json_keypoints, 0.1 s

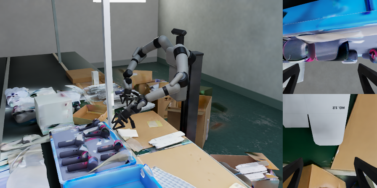R 390 -131 88, 23 7 -97, -25 97 1, 77. L 592 277 128, 75 -12 -65, 16 99 1, 89. Camera 928 1691 869, -33 -88 -34, -94 35 0
{"right": {"points": [361.8, -139.7, 204.4, 402.2, -178.4, 87.7, 377.6, -84.2, 88.5]}, "left": {"points": [501.7, 292.0, 206.6, 600.5, 330.9, 128.7, 582.6, 223.9, 128.1]}}

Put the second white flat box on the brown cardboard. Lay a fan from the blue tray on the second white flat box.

{"right": {"points": [360.1, -138.9, 202.9, 400.7, -179.0, 86.4, 375.9, -83.8, 86.5]}, "left": {"points": [498.8, 290.4, 203.9, 598.5, 329.4, 126.7, 580.2, 221.0, 126.5]}}
